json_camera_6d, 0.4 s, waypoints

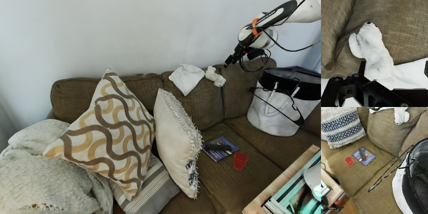R 461 -278 1056, -21 52 83, -80 39 -45, 88. Camera 998, 6 -82 -56
{"arm": {"position": [0.461, -0.278, 1.056], "rotation": [0.562, 0.757, -0.334, -0.800, 0.395, -0.452], "gripper": 0.088}}

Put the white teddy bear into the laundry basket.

{"arm": {"position": [0.449, -0.316, 1.111], "rotation": [0.725, 0.674, -0.139, -0.647, 0.599, -0.473], "gripper": 0.088}}
